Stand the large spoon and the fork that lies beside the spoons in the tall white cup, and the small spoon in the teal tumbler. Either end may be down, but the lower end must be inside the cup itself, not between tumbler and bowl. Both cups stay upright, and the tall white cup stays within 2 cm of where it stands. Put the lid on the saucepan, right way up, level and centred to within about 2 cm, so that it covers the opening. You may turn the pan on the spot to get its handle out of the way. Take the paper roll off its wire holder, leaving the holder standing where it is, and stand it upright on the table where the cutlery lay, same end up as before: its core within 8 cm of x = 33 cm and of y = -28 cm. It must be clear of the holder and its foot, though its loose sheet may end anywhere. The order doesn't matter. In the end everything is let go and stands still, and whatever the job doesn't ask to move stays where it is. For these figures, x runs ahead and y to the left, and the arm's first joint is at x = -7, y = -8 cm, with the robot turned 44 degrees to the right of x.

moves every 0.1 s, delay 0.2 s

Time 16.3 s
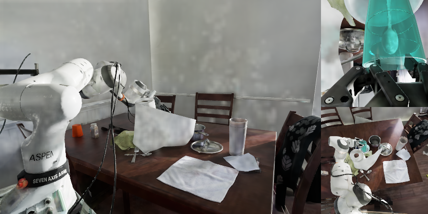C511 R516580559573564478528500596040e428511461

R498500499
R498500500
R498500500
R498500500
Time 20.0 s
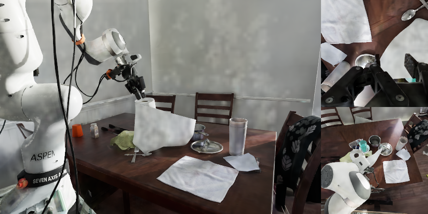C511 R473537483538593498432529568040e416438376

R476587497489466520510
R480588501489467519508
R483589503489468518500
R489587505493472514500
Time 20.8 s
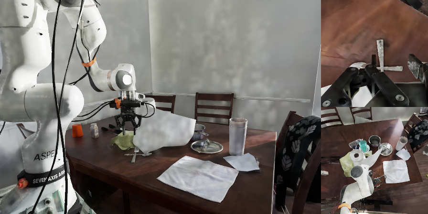C511 R456586477498600493400499505050e419441404

R512560505512499497500
R513542501509501496500
R514526499507502497500
R514511499505502497500
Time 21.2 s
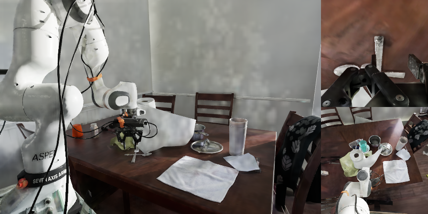C511 R455605480497600504400497500050e419448421

R513502501504502497500
R513498501503502497500
R512497501502502497500
R511498500502503497500
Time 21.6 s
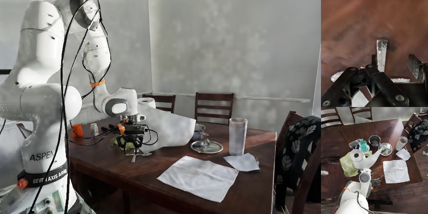C511 R455609479498600506400498499050e421450425

R511498500502503497500
R510498499502503498500
R507499497
R503500497
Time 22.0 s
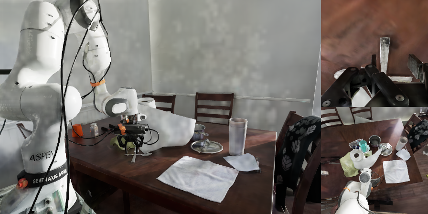C511 R458608480500600507400500500050e421450425

R500500498
R497501498
R497500499
R498500499
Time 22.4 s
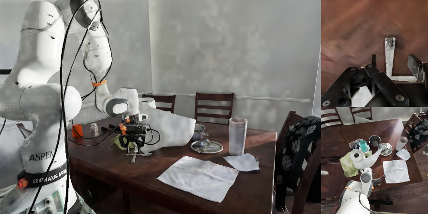C511 R459608480500600508400500502050e421450425

hold
hold
hold
R500504500500499500482
R500510501500499500482
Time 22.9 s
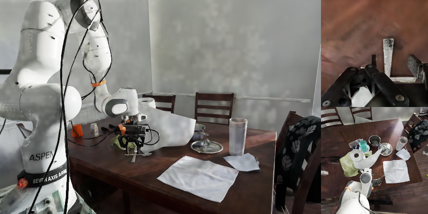C511 R458608479500600508400500502050e421450425

R500517501500499500485
R501524500499499500495
R502524500
R504523502
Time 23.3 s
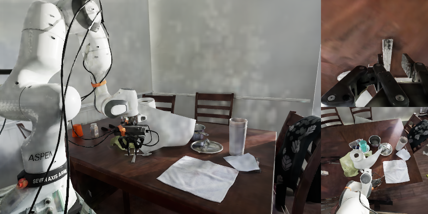C511 R457610479500600509400500502032e423452426

R504519505
R504516507
R503513507
R503511507
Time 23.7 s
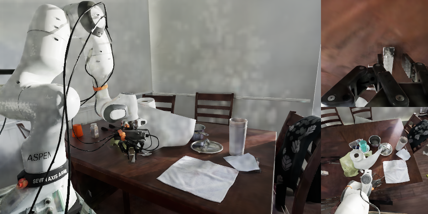C511 R458615478500600507400500501032e424454429

R503508506
R503506505
R503505505
R503505505
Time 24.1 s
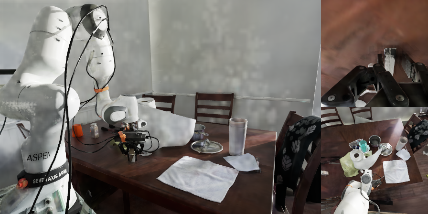C511 R458617478500600507400500501032e426456431

R502505505
R502505504
R501504503
R501502502
hold
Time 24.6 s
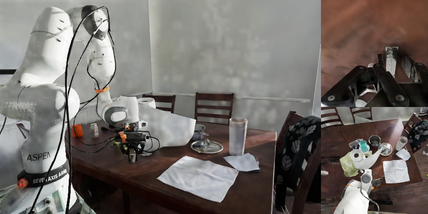C511 R458618479500600507400500501032e426456432

hold
hold
hold
hold
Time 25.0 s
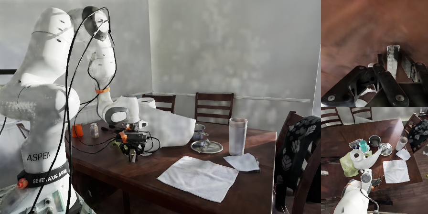C511 R459618480500600508400500501032e426457432

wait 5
R499499499500500500467
R499499499500500500467
R499499498500500500470
R498500498500500500480
R498499497500500500483
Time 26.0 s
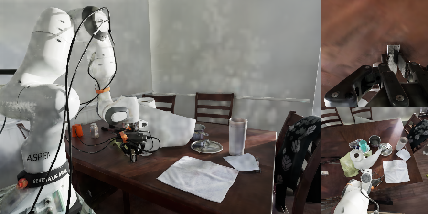C511 R459618480501600508400500501016e426457432

R498497497500500500483
R499482492498501500483
R499467487496501501490
R502445479491504501490
R500445481492505501490
